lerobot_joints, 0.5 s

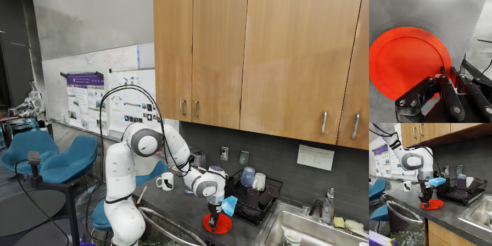R joints -36 1 -12 -146 0 146 -129, 302 -333 27, -2 0 -100, -99 14 2, 15. Camera -590 -442 794, 93 29 -22, 29 -96 0
{"j1.pos": -35.7, "j2.pos": 0.7, "j3.pos": -11.6, "j4.pos": -145.9, "j5.pos": -0.5, "j6.pos": 146.0, "j7.pos": -129.2, "grip.pos": 17}

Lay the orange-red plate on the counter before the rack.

{"j1.pos": -35.6, "j2.pos": 2.2, "j3.pos": -11.5, "j4.pos": -146.2, "j5.pos": 0.4, "j6.pos": 147.7, "j7.pos": -129.6, "grip.pos": 0}
